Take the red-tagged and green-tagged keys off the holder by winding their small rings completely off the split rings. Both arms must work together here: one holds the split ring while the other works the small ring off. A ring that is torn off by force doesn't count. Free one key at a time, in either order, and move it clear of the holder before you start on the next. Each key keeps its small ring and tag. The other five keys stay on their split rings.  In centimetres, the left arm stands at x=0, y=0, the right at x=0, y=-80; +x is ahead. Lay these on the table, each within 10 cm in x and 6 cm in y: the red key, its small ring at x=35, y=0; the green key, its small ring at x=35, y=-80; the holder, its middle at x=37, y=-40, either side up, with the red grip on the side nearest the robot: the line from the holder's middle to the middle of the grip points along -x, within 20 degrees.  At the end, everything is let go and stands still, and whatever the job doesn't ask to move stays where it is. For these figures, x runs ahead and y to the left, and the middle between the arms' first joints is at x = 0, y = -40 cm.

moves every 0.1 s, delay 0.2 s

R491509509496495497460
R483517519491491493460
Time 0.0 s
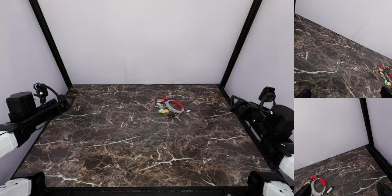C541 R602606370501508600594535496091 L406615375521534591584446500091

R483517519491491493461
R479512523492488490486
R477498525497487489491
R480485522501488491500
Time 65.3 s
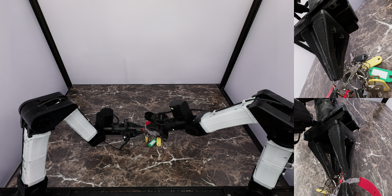C541 R500643360416549523513478597002 L497646362598517512496572431019

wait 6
L499500501
hold
L498500502
L498500502
L498500503
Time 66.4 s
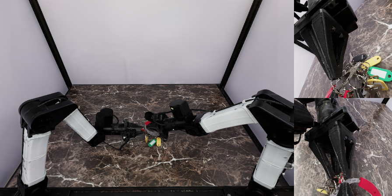C541 R499642360416549522513478597002 L496646361598517512496572431019

L498500503
L498500503
L498500503
L498500503
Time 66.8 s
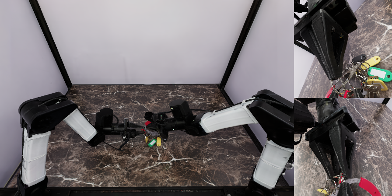C541 R499642360415548522513478597002 L496646361598517511496572431019

L499500503
L499500503
L499500503
L499500503
L499500503
L499500503
L499500503
L499500502
L499500502
L499501502
L499501502
L499501502
L499501502
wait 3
L499501501494498500500
L499500501488497499500
L499500501482496499500
L498500500478496498500
L500501498482497499500
L500501499487498499500
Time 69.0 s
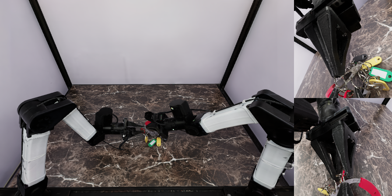C541 R499642360415548522513478597002 L496646362598517512497567426019

L500501499492499499500
L500500499495499499500
L500500499496499500500
L500500498497500500500
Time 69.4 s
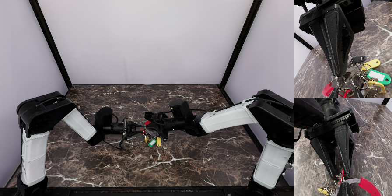C541 R499642360415548522513478597002 L496646362598518512499559419019

hold
hold
hold
hold
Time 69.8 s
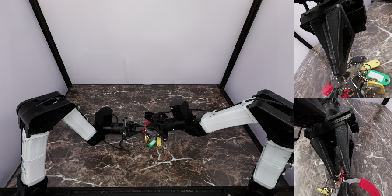C541 R499642360415548522513478597002 L496646362598518512500557418019

hold
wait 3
L500500499494499499500
L500500499487498498500
L500500499480497497500
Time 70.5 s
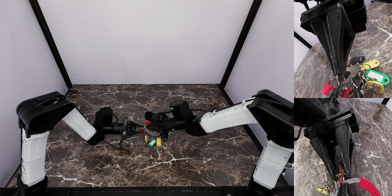C541 R499642360415548522513478597002 L496646362598518512500556417019

L500500499477496497500
L501500498475496497500
L501499499475496496500
L501499499474495496500
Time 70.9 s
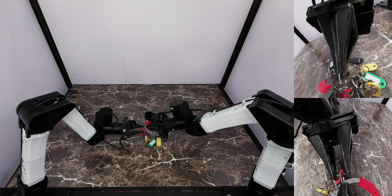C541 R499642360416549522513478597002 L495646362598519512503542409019

L501499499474495496500
R499499498 L501498499482497497500
R499499498 L501498500489498498500
R498498499 L502497500495499498500
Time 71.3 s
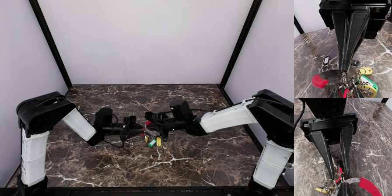C541 R500643360416549523514478597002 L495647361597519512508519402019

R498498499 L502497500
R498498499 L502497500
R498498499 L502496500
R498498499 L502497500
